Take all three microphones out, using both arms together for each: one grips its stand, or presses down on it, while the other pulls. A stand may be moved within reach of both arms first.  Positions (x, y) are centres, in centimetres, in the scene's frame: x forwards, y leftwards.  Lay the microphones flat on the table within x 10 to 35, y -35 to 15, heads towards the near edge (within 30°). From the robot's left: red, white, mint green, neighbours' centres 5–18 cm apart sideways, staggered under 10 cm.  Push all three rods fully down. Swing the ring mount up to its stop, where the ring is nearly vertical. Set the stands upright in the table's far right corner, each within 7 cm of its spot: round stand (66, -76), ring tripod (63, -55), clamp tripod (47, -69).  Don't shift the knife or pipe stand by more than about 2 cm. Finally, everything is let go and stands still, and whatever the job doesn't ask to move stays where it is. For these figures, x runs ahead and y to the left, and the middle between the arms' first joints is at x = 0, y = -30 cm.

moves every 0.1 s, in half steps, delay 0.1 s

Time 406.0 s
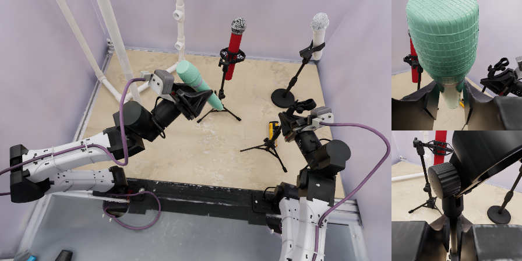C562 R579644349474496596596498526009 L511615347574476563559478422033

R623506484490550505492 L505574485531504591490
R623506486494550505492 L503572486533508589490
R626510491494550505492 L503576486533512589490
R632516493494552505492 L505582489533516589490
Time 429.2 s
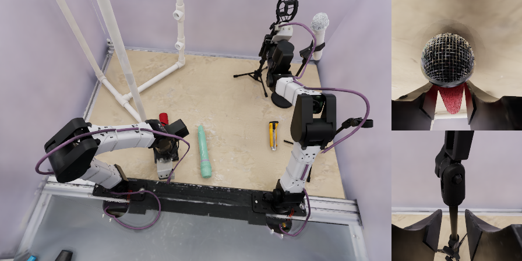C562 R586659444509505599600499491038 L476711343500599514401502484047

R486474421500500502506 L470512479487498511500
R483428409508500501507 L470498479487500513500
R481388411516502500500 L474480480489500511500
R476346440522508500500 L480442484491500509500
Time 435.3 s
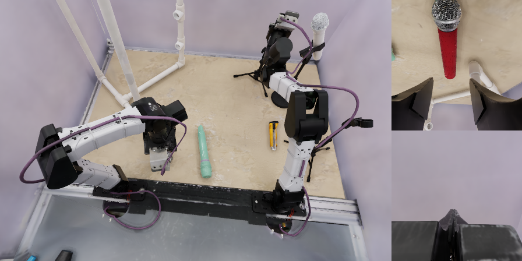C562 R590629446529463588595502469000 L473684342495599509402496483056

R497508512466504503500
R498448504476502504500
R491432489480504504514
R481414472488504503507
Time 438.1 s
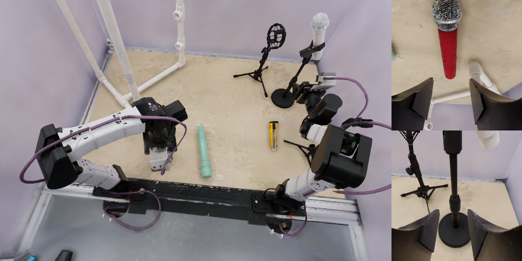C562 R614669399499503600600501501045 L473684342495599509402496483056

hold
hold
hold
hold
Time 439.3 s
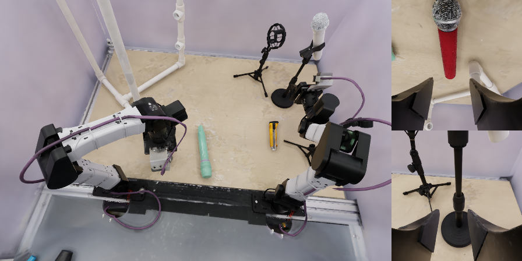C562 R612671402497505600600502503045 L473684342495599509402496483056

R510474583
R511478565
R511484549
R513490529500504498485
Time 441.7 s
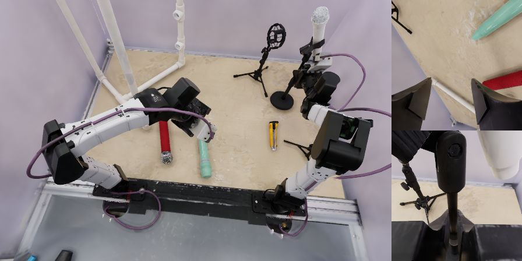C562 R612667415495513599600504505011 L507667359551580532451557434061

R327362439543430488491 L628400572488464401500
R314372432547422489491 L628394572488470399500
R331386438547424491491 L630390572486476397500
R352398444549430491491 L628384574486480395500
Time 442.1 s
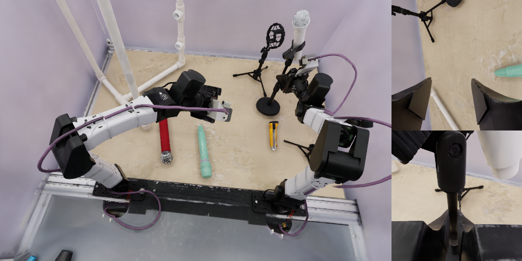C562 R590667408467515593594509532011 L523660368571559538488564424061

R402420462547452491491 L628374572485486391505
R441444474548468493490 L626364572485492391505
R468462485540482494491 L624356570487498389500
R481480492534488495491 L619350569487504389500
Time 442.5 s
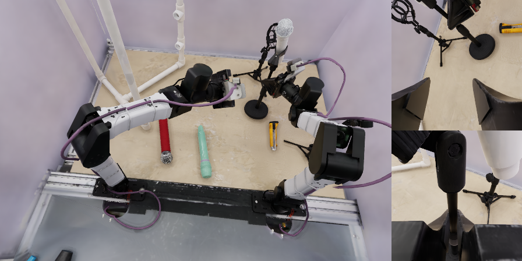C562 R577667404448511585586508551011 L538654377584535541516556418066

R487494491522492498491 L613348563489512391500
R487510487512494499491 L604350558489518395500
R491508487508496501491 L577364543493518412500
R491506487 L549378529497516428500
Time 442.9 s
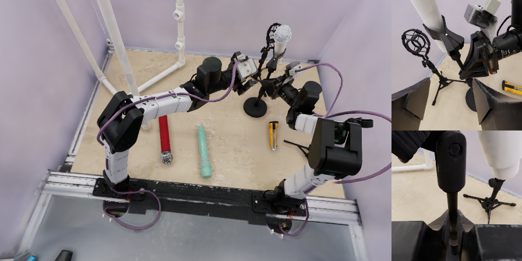C562 R575668404445504584584502555011 L557644388592501539536535414066

R493506487 L517400510503510449500
R493506487 L500416504507506465500
R493506489 L490436501508504475500
R493506489 L488450503506502483500
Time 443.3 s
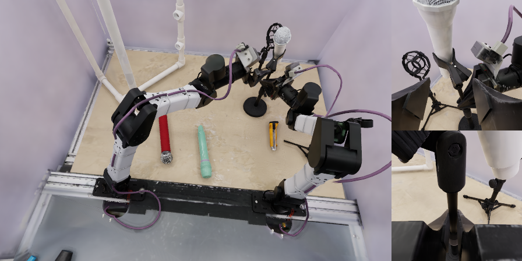C562 R575668403445502583583501555011 L565634391592480535539522410066

R493506491 L488458505507502485500
R493504493 L488462505507500487500
R493504495 L488466505507500489500
R493504495 L492476505505500491500
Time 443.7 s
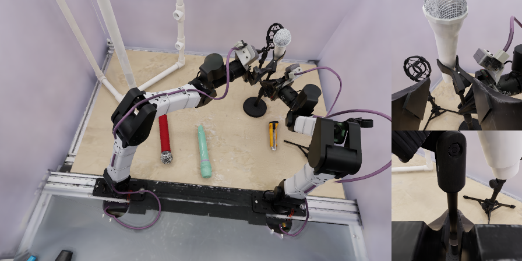C562 R575668403445501583583500555011 L564631391591476534539521410066

R495504494 L496486500
R496504496 L498494498
R496506496 L500500498
R496504496 L500504500
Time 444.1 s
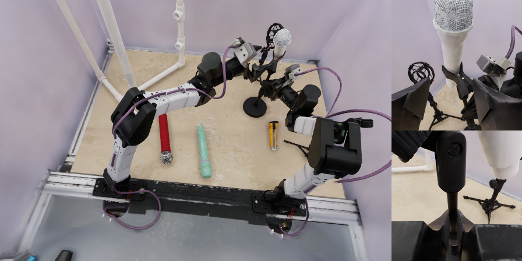C562 R575668402445501583583500555011 L563628392590471533539521411066

R496506496 L502506500
R496504496 L500506500
R498504496 L500506500
R498504498 L500506500
R498504498 L500506500
R498504498 L500506500
R498504498 L500506500
R498504498 L500506500
R498504498 L500506500
R498504498 L500506500
R498504498 L500504500
R498504498 L500504500
R498504498
R498504498
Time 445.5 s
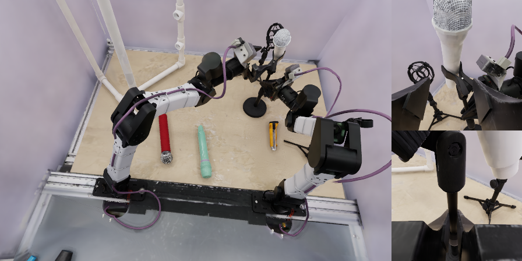C562 R574668402445501583583500555011 L563629392590472533539521411066

R498504498
R498504498
R498502498 L508496503
R500502500 L517492506500498500500
L538484516500496500500
L558474522
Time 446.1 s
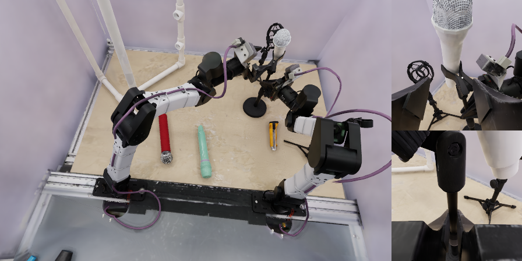C562 R574668402445501583583500555011 L564628392590473533539521410066

L571478527500494500500
L573490529498492504500
L560502520497492506500
L546506516497492506500
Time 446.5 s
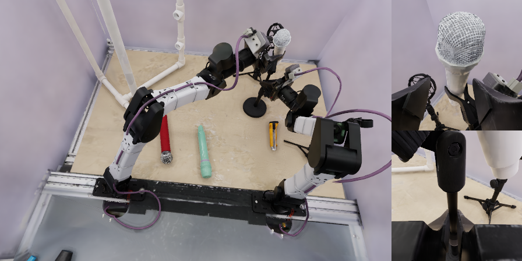C562 R574668402445501583583500555011 L571622396589470533541522411066

L527512511497494506484
L517510508498494504484
L511508505500496502488
L510508503
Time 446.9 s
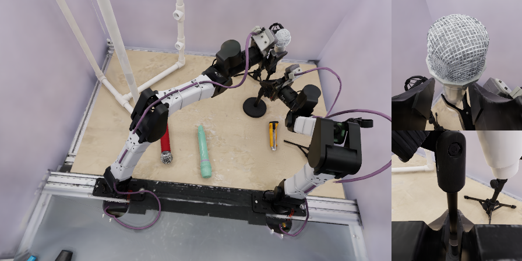C562 R574668402445501583583500555011 L576623397590472535541521411051

L508504501
L510504501
L508504501
L506500499500498500460
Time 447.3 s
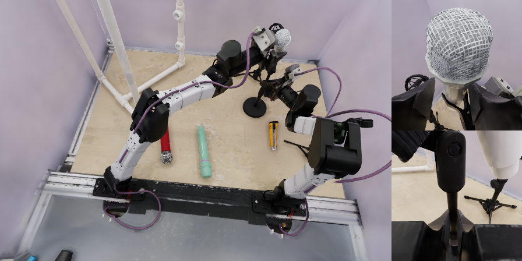C562 R574668402445501583583500555011 L576624398589473536542521412050

L504496498500498500460
L498494500500498498461
L496492500500500498467
L498492498500502498468
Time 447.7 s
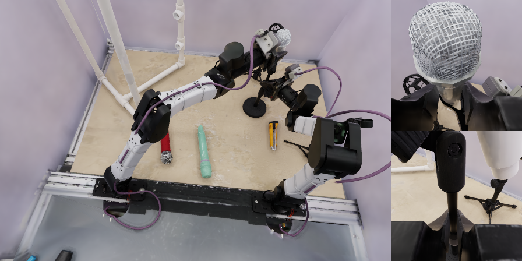C562 R574668402444501583583501556011 L578625397589474537543522412034

L498492498502502498468
R500502500 L493482495
R500504500498500500491 L489470489
R500506500 L484450479
R500508498 L475428472
R500508498 L464394457
R500510498496500500491 L452360442
R500512500 L441324430501502494490
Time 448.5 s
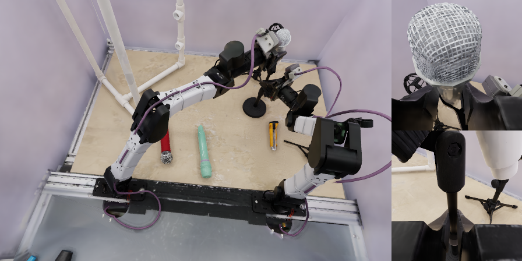C562 R574668402443501582582501557011 L577625397590478538542523412034

R504512502496504500491 L432290422503502486490
R511514505496508500491 L425256411508502479490
R515514507496510498490 L418232400511504473490
R517516506496512498490 L413244392515504472490
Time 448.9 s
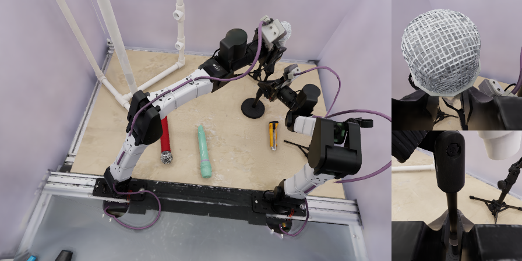C562 R572668401440501580580501560011 L574615394590486541543521412034

R517518506494512501490 L411270390514506477490
R517496510500512498490 L410322384512504481490
R519474512506512497490 L410362382510504483490
R519440514512512497490 L424416403507502489490
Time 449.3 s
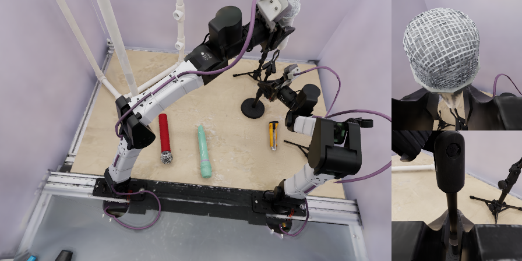C562 R572668401440502580580502560011 L565588380590477538543521412033

R520408516518512496490 L443456431503500494490
R520412516518512496490 L469480469
R520416518523512494490 L485498489
R520418520529512491490 L490498499
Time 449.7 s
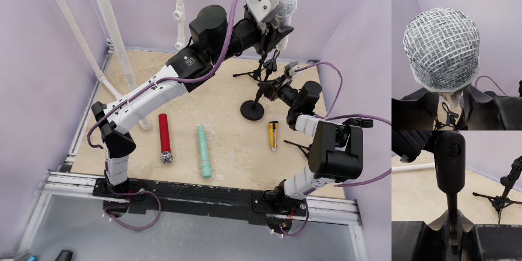C562 R572668400440506580580508559011 L558580369590474535541521411033

R520418522533512491491 L487490495
R520418522535512488490 L487488495
R520418522535512488491 L487488493
R520420520535512488491 L487486493
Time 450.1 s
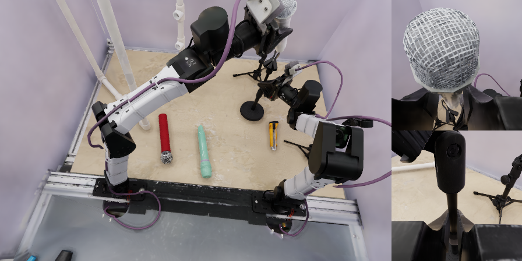C562 R572667401441507580580509559011 L559582369590475536541521411033

R518420518535510488491 L485480491
R514422517535506488491 L483474492506498495490
R510424515535504488491 L487476493504500496490
R507426513535500490491 L493486495
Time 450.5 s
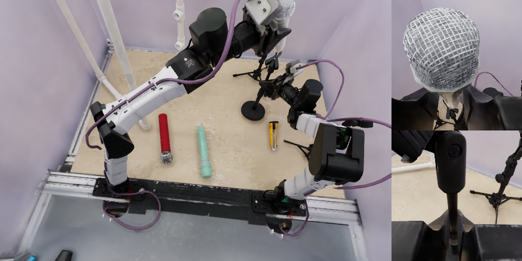C562 R574667401444508583583510555011 L557581369589474537543521412033

R505436510533500491491
R503448506529498493491 L506508501
R500460504523498494491 L506510503
R500468504520498494491 L506508503
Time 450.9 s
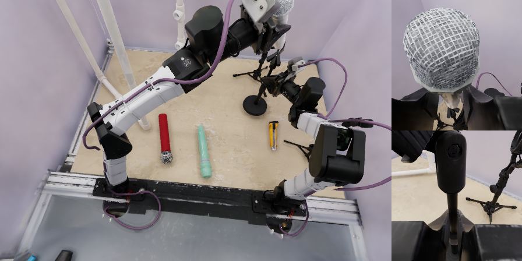C562 R574661403445503583583504555011 L556578368589472537543522412033

R498476502516498496491 L506508501
R498480500512498497491 L506508501
R498486500510498497491 L506508501
R500492500 L506508501
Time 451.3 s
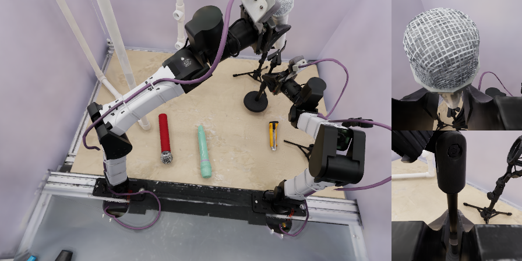C562 R574658403444499583583499556011 L556578368589472537543522412033

L506508501
L506506501
R500504500 L506506501
R502506502 L506506501
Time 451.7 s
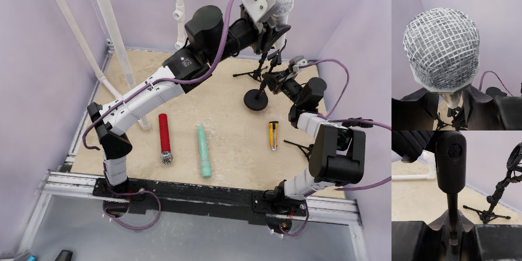C562 R573657403443497582582497557011 L556578368589472537543522412033

R502506502 L506510503
R502506502 L506512503
R502506502 L504510504
R500506500 L502504500
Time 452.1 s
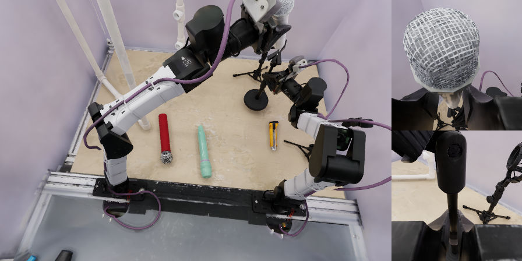C562 R573657403443497582582497557011 L556579369589472537543522412033

R500506500
R500506500
R515498509496506502491 L494516499503498508490
R530492517496512502491 L485532495506496516490
R566480542496526502491 L469572487510494537490
R603470564494542505491 L447604477516490557490
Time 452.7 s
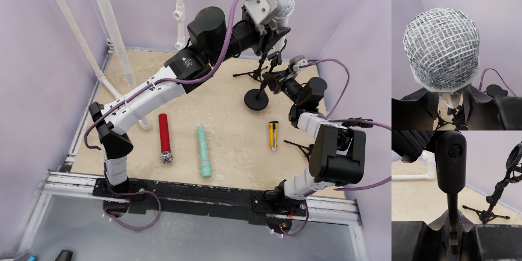C562 R574656403444498583583497556011 L557583369590476537542524413033

R635476587494556505491 L420612466523492570490
R653494599492564505491 L405604459529494573490
R657530605487566507491 L402608460534498575490
R655556605481566510491 L406624465534502581490
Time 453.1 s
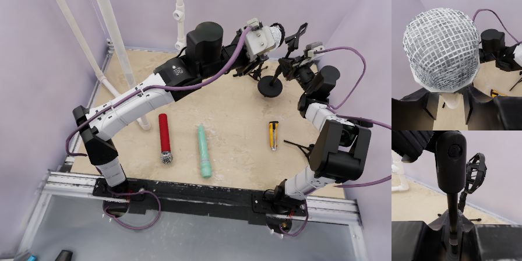C562 R592647414464493593593494536011 L550601365592504538533542416033

R655566603481566510491 L413644471531508585490
R655562601485566510491 L415652472529512588490
R654548597491566507491 L413654471529518588490
R656534595494566505491 L408650467527522588490
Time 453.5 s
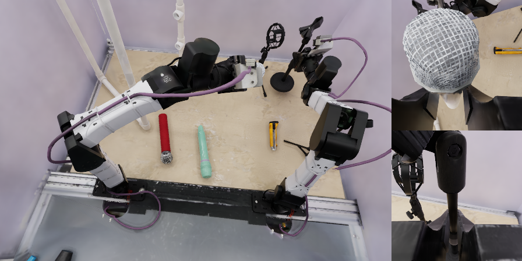C562 R613655430492500600600500508011 L539621361586535536509561421033

R651522587496562504491 L406640465526530584490
R647518580496560502491 L404636465524534582490
R607536550496544502491 L404636465522540580490
R569558525496530502491 L404636465518544581490
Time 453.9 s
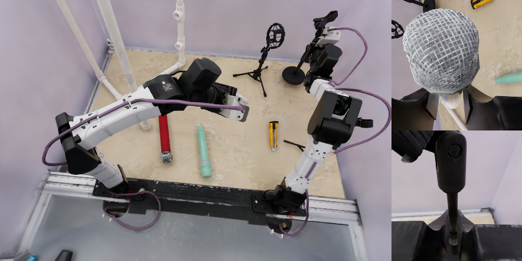C562 R633659444520502598598500480011 L529644356571564530472564428033

R535574505496516504491 L406636463514548577490
R514576503498508504491 L408634463512552575490
R506562501 L408638463505556574490
R502548498 L408638463501560574490
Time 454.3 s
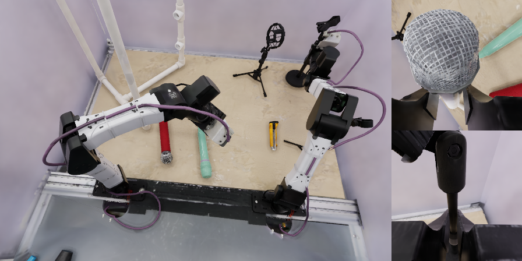C562 R639668446528506596596500472011 L517664351549585521437551441033

R502538498 L408640463497562573490
R502538498 L408648461491564573490
R502538496500502502528 L408652461487564572490
R502538496498502504528 L408648463483564570490
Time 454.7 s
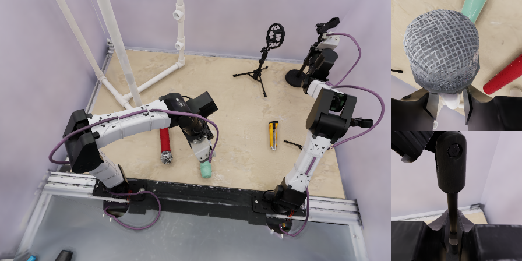C562 R639668446528503596596499472011 L508680347528595512414530460033

R500538496498502504525 L423638470485550554490
R497576494483502510500 L435630476488538541490
R494594480473502513500 L452608485492524525490
R491596469471502513500 L471588495497514514490
